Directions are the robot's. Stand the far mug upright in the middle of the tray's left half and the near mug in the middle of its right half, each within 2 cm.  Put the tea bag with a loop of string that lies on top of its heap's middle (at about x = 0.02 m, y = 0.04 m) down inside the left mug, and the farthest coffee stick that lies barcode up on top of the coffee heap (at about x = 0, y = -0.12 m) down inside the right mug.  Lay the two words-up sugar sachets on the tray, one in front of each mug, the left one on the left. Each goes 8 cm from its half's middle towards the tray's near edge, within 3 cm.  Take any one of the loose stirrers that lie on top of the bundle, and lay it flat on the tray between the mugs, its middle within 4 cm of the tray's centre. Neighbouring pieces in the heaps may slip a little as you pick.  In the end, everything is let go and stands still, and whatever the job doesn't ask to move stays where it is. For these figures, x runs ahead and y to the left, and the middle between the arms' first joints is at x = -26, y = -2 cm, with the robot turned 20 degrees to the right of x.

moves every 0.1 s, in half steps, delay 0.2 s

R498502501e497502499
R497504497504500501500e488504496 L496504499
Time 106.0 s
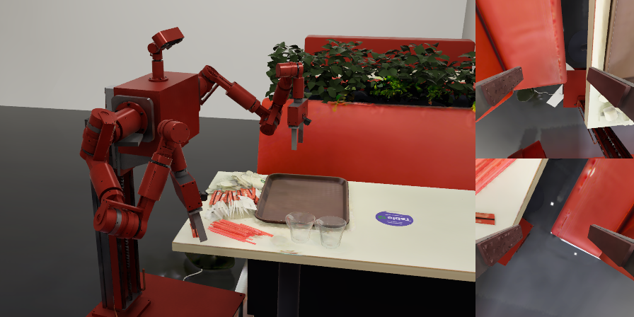C519 R473678598525597496529489405094e432657569 L560675783502600497465498406094e538652818

R490510497509502501500e474508492 L496504499
R484516497513502502500e460512489 L496504499
R480520497517502505500e447514487
R475522494519504506500e435514485
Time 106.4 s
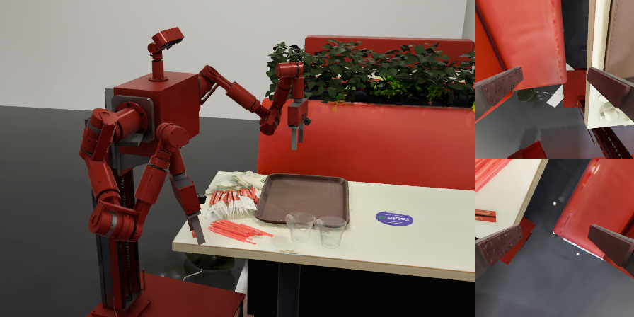C519 R470681599524597502529495405094e426659568 L560675783502600497465498406094e538651818

R468524495520506503500e421514486
R464522490524508502500e405510485
R460518485524508502500e395502487
R458512479523510500500e392492488
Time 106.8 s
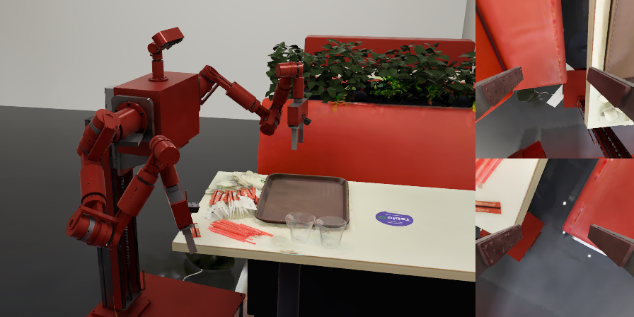C519 R464686598521596517526511404094e410661565 L560675783502600497465498406094e538651818

R461506474523514498500e385478488
R462498465520516497500e383462489
R465486455516516496500e386444490
R470474447511518494500e393428492
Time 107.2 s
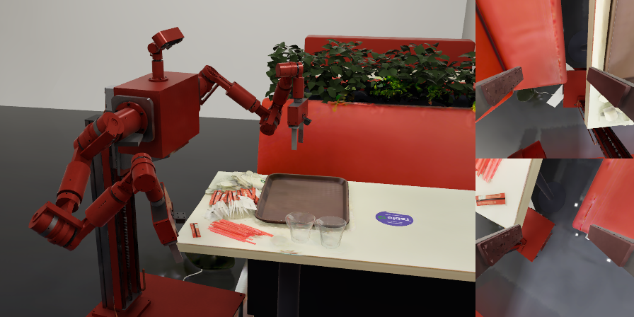C519 R455688594523592532518528406094e387657563 L560675783502600497465498406094e538651818

R478462440507518491500e401412496
R489454434503516490500e415396495
R502444429496514489500e435382496
R516434428491512488500e454374496
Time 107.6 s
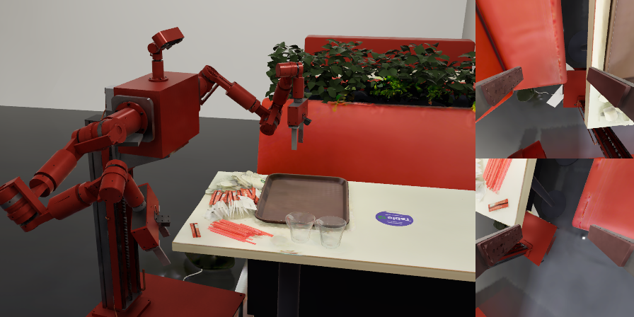C519 R451681583532588535509534406094e367640562 L560675783502600497465498406094e538651818

R535428432489508487500e479366495
R555426440486504486500e506372494
R575424449484500485500e530372494
R596426461484496485500e555374493
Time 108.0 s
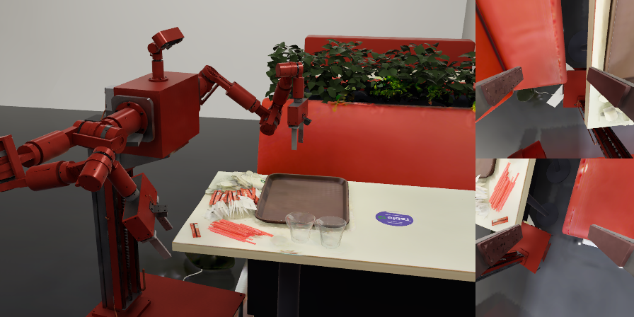C519 R458666569543586527506527404094e362614561 L560675783502600497465498406094e538651818

R615436477484492486500e579386495
R631448497486488486500e598404494
R643462518488486485500e612422498
R650476537492484484500e621440501
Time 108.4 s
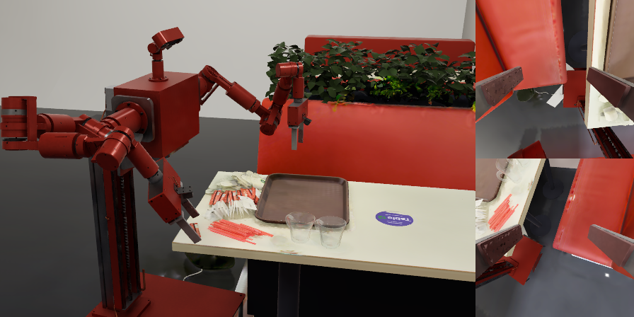C519 R481653564552583520514516402094e376591559 L560675783502600497465498406094e538651818

R654492555495482485500e629460504
R651506571499484485500e632480507
R643520584502484487500e629496511
R631530591504486488500e624512514
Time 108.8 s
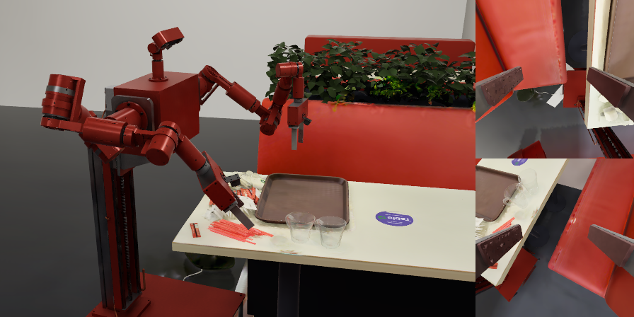C519 R513651575558577524526510404094e401582560 L560675783502600497465498406094e538651818

R620536597507488489500e615524518
R606542598509490490500e605534519
R592542594509492490500e593538522
R576540587510494492500e580540522
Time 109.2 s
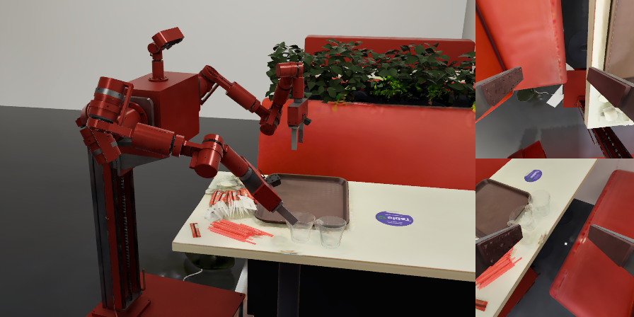C519 R538659594562571533535513407094e425586563 L560675783502600497465498406094e538651818

R565538579510494492500e567540520
R552532568509496495500e554536521
R539526554508498497500e542530517
R527516539505498496500e527520511
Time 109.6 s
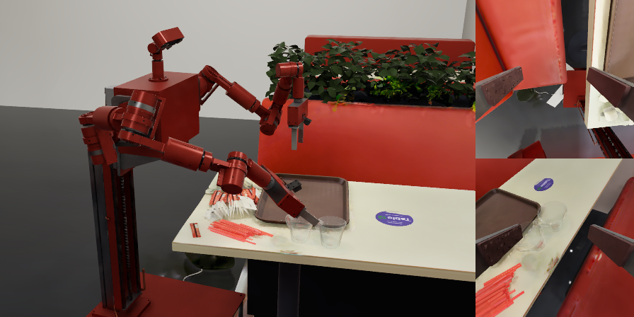C519 R551668611563566541539518410094e440594567 L560675783502600497465498406094e538651818

R516506522e513510508
R507498508e505502502
R504494501
R504494501
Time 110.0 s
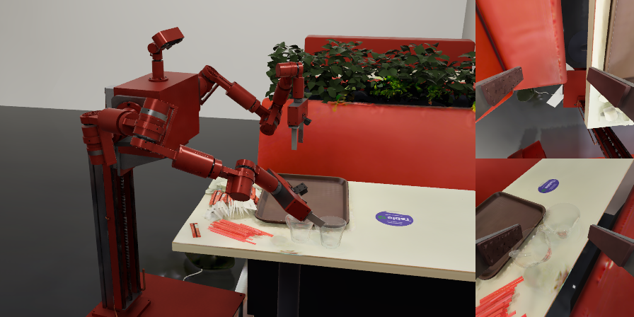C519 R555671616564564543540520411094e445598569 L560675783502600497465498406094e538651818

R504492501
R504492499
R504494499
R503496501
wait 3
R511502496500502500500
R523504492
R525506493501502502500
R525508493
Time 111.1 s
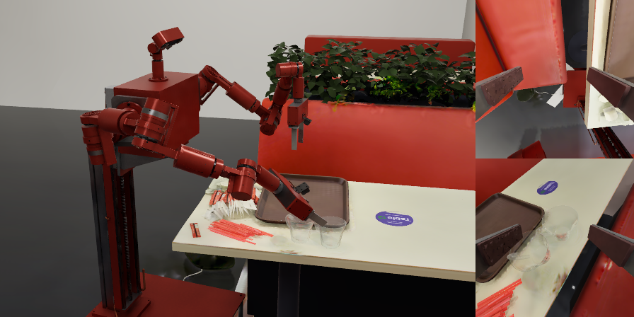C519 R558670615565563542539519410094e446599569 L560675783502600497465498406094e538651818

R525508493498502501500e515532505
R526508495498504501500e515534505
R525508493
R515506495
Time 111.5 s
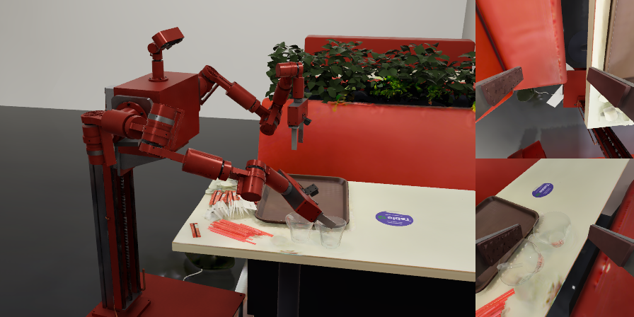C519 R563672614565564541537519409094e450603571 L560675783502600497465498406094e538651818

R513510502501500502500
R518514504
R518516504501502502500
R517516505
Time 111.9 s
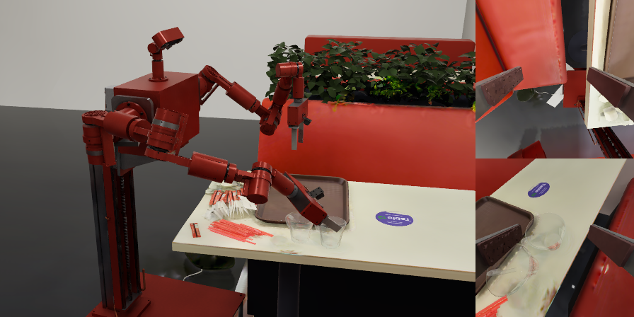C519 R567674613565565540536519409094e453606573 L560675783502600497465498406094e538651818

R514514503
R512512504498502501500
R512510504
R511510502e508520505
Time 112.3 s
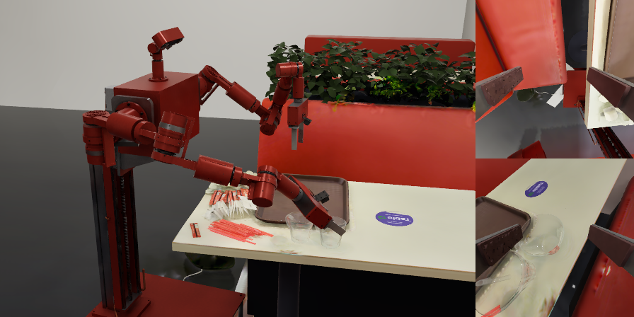C519 R571677614565565539535520408094e456609576 L560675783502600497465498406094e538651818

R507508502e505520502
R505508502
R506508500
R504510501
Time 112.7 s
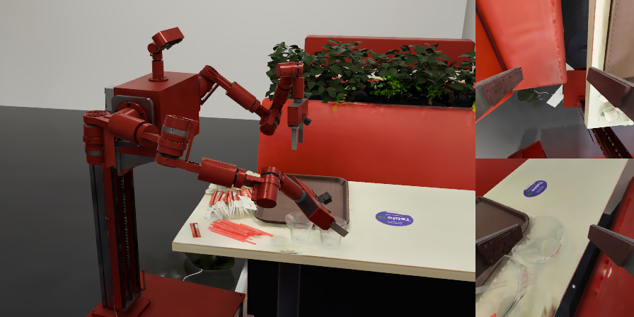C519 R572678614566565538534520408094e457611577 L560675783502600497465498406094e538651818

R503508501
R503508501
R503506501
R503506501
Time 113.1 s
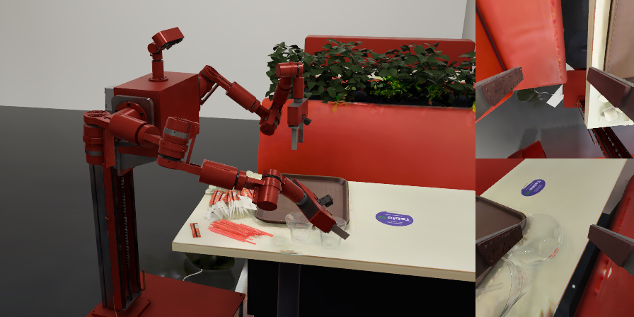C519 R573680614565565538534519408094e458613578 L560675783502600497465498406094e538651818

R504506501
R503504501
R503504501
R503504501500502500500
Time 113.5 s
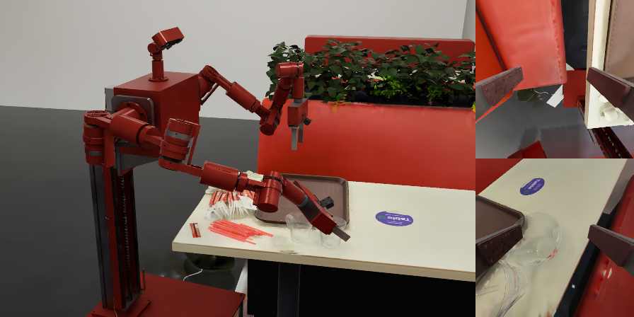C519 R574681614565565538534519408094e459614578 L560675783502600497465498406094e538651818

R503504501
R503504501
R503504501
R503504501
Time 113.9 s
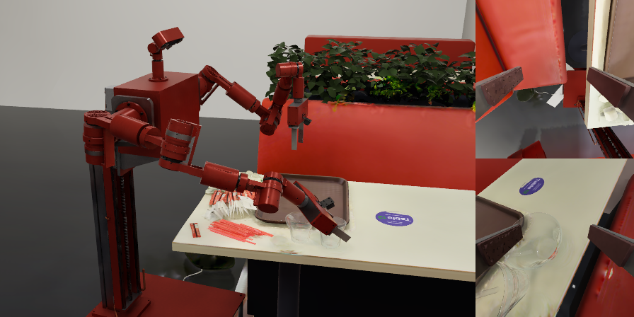C519 R574682614565565538534520408094e459614579 L560675783502600497465498406094e538651818

R503504501
R503504501
R500506500
R500504500
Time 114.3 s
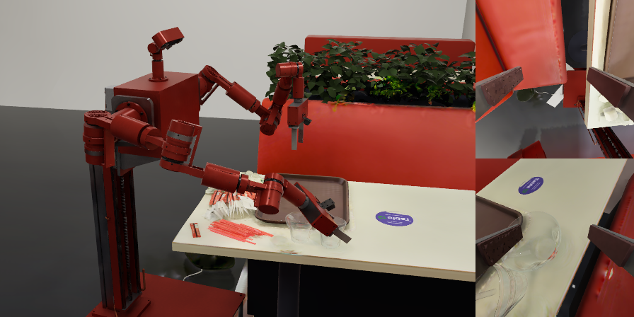C519 R575683614566565538534519408094e459615579 L560675783502600497465498406094e538651818

hold
hold
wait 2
R501502502501500502460
R503504501501500502460
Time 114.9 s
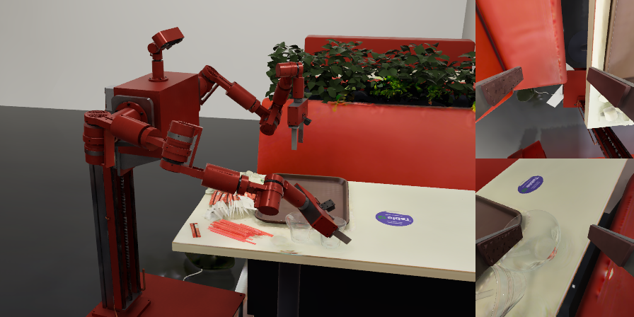C519 R575684614565566538534519408094e460615580 L560675783502600497465498406094e538651818

R503504501500500500460
R501504502500500500460
R501502502500500500460
R500502500500500500469
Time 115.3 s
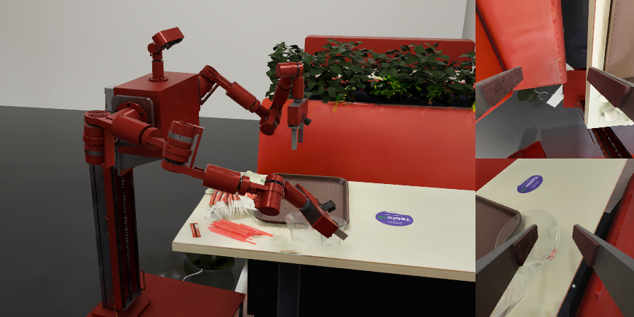C519 R575684614565566538533520408024e460616580 L560675783502600497465498406094e538651818

R500500500500500500484
R500500500500500500493
R500500500500500500493
R500500500500500500493
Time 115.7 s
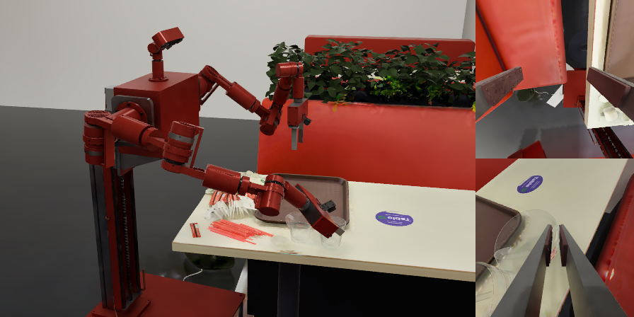C519 R575684614565566538534520408009e460615580 L560675783502600497465498406094e538651818

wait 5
R502488499
R504476501
R507472502
R506472500
R504472501
R506470500
R507472502
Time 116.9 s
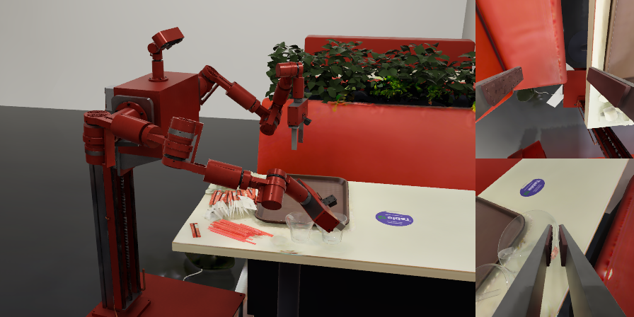C519 R576679615565566538534520408008e461613581 L560675783502600497465498406094e538651818

R504484501
R501496502
hold
hold
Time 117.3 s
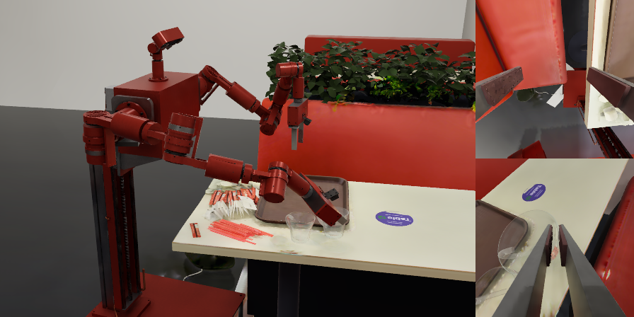C519 R577676614565566538534519408008e461611582 L560675783502600497465498406094e538651818

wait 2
R502500510e504500505
R505502538499496503493e512502517
R512502579499490503493e525508534
R514504616499488503493e535514549
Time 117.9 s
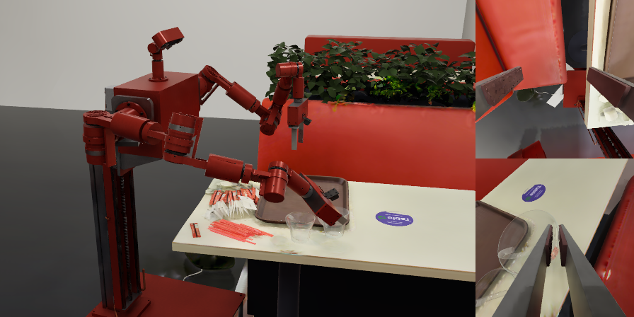C519 R578676620564567539535519408008e464612585 L560675783502600497465498406094e538651818

R512506645499486504493e540516562
R507504666499486504493e542518574
R502502682501486502493e541520583
R497500686501486502493e537520591
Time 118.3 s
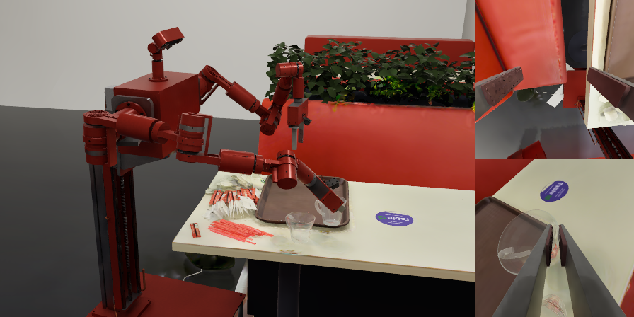C519 R580676646558569543542520411008e470614596 L560675783502600497465498406094e538651818

R487496688501488504493e534520598
R481492681501490504493e527520597
R476490668503492501493e520518595
R472490653505496502493e512514587
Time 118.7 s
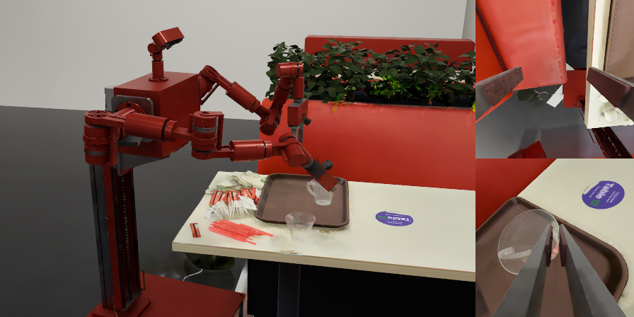C519 R578676685553570548549522415008e477618615 L560675783502600497465498406094e538651818

R471488632e507510578
R474488610503498501493e503508567
R479490578e499506551
R487494545e500504530
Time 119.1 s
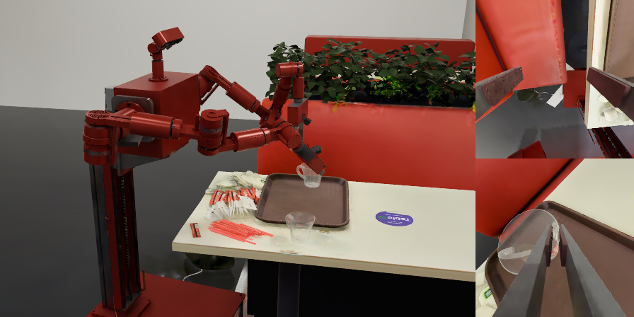C519 R572673712551569551550525417008e479620630 L560675783502600497465498406094e538651818

R495498517e500502513
R499500504
hold
hold
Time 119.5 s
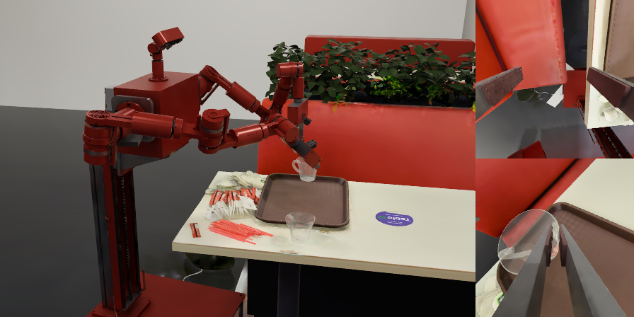C519 R571673718551569551550525417008e479621635 L560675783502600497465498406094e538651818

hold
hold
R498522501e500514500
R496564501e497538499
R494572502e496542501
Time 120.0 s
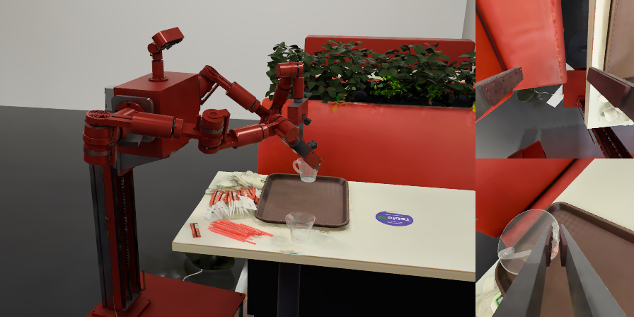C519 R571675718552568552550525417008e479624635 L560675783502600497465498406094e538651818

R496538501e498522501
R499510498
R498500501
hold
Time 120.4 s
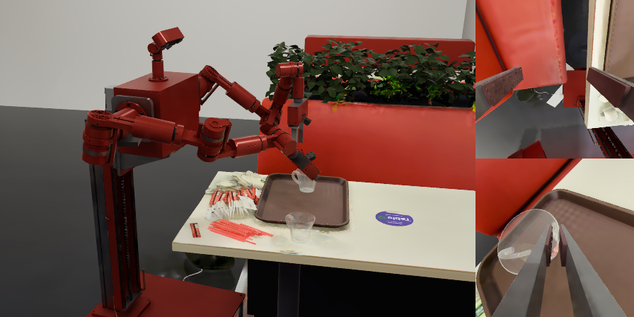C519 R570683718551569551550524417008e478627635 L560675783502600497465498406094e538651818

hold
R500500500501500502514
R500500500501500502510
R501488497
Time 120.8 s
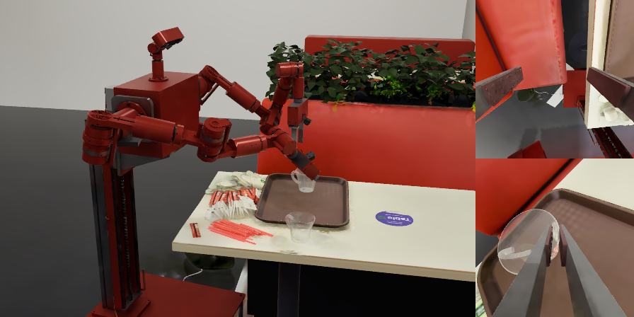C519 R570683718551569552550525417017e479627635 L560675783502600497465498406094e538651818

R502476495
R502472493
R501472491
R502472493
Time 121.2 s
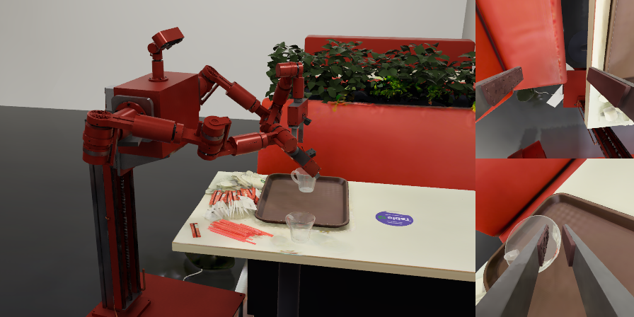C519 R570679718551569552550525417019e479625635 L560675783502600497465498406094e538651818

R504474492
R504472492
R502476495
R501488497
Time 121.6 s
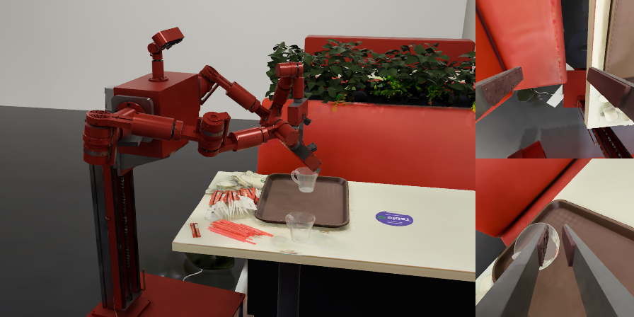C519 R571673716551569552550525417019e479622634 L560675783502600497465498406094e538651818

hold
hold
hold
hold
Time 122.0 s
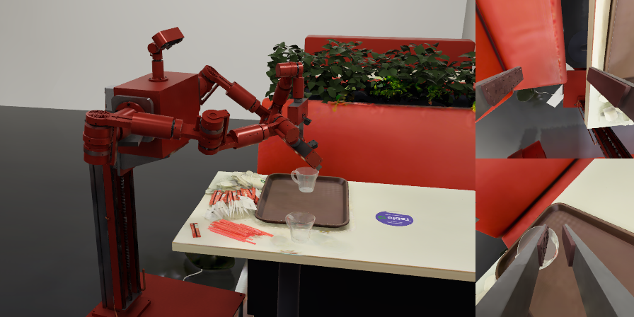C519 R571672716551569552550526417019e479621633 L560675783502600497465498406094e538651818

R497500499e501502496
R491504493499502504500e500502489
R484510485500506511500e501500485
R474514475500508513500e500500477
R467518467500510517500e499502468
R463524456497512520500e498502467
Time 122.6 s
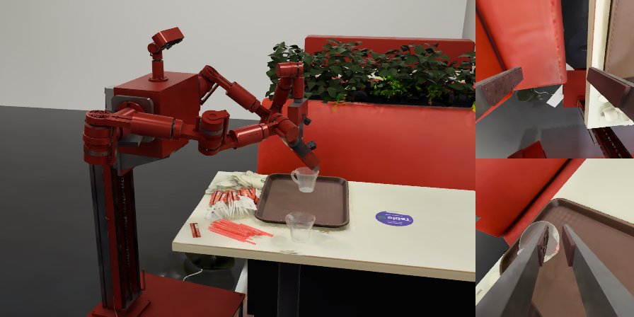C519 R567673714548571551545530416019e479621631 L560675783502600497465498406094e538651818

R458526447496516523500e497500463
R452526439494520524500e496500459
R446528428492524524500e494502453
R443530419490526525500e493502451
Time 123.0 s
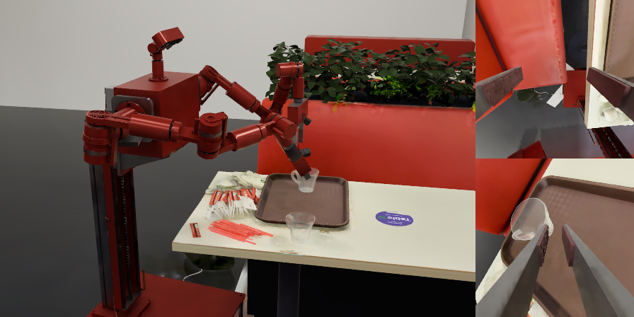C519 R558679703540581543529534410019e478621623 L560675783502600497465498406094e538651818

R442528410487528524500e490500450
R442526404487532522500e488500449
R440524398486536520500e487500447
R440520394483538517500e486500450
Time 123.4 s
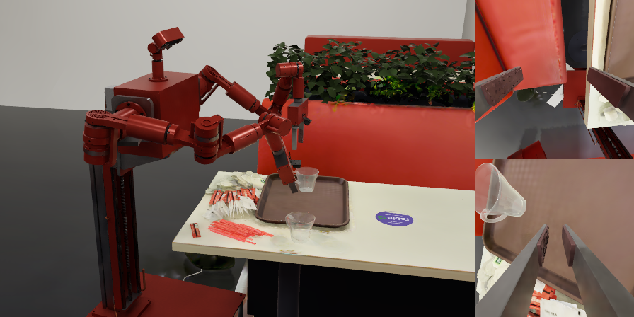C519 R545684685532590528503529404019e477622613 L560675783502600497465498406094e538651818

R442516393481538513500e485498452
R445512395483538511500e482498451
R448508398484536508500e481498454
R452504403484536504500e482500457
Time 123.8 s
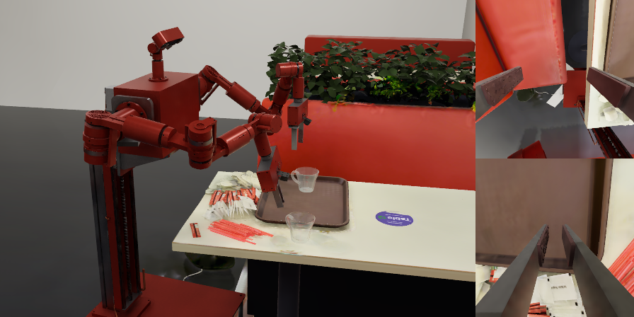C519 R531688661526596506470514406019e473621602 L560675783502600497465498406094e538651818

R455500410484534502500e482500462
R460498419485530501500e484498468
R465496432489526500500e485498471
R472496446490520497500e487500477
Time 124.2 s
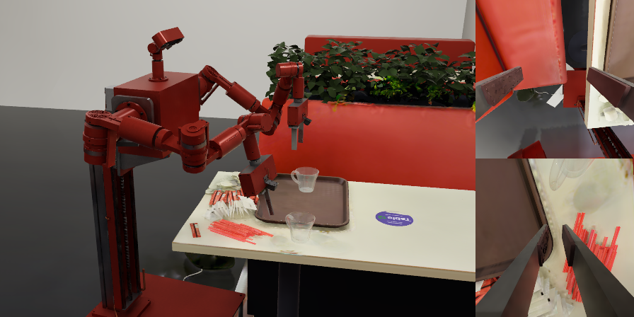C519 R523689645524597491450504414019e470621595 L560675783502600497465498406094e538651818

R481496460493514498500e492500484
R489498476496510499500e495500491
R497500491e499500496
hold
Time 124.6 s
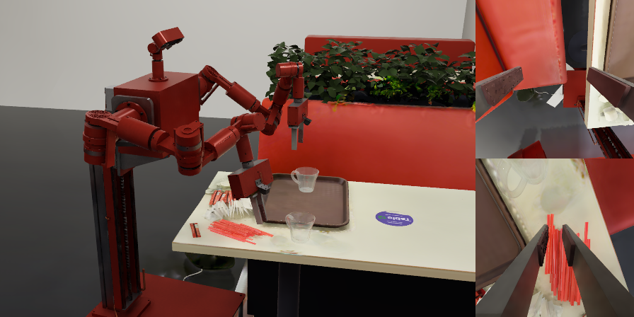C519 R518688636523596483440500420019e468621591 L560675783502600497465498406094e538651818

hold
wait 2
R504516494e496510495
R511546483e492526490
R512554481e492528490
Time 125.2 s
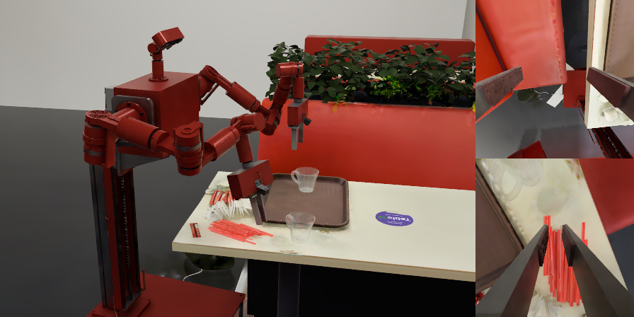C519 R519688635524595482440500420019e468622591 L560675783502600497465498406094e538651818

R505528490e495516493
R501506497
hold
hold
